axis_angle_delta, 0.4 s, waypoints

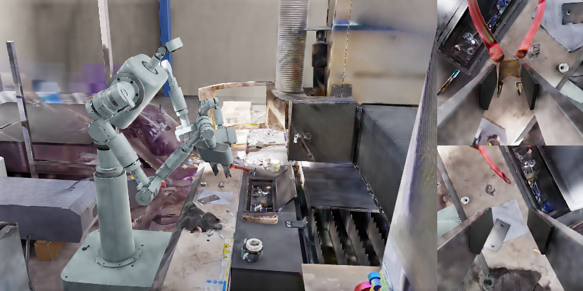R 419 -180 128, 20 40 -89, 91 -42 2, 52. L 423 36 90, 21 -30 -93, -81 -59 0, 37. Camera 573 -1774 844, -10 93 -34, 99 11 0

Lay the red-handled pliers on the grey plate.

right position: -3.8 3.5 0.0; rotation: -0.11 0.10 0.99 15.6; gripper: 5.1
left position: -2.4 -6.2 0.1; rotation: 0.01 0.00 -1.00 18.8; gripper: 2.5
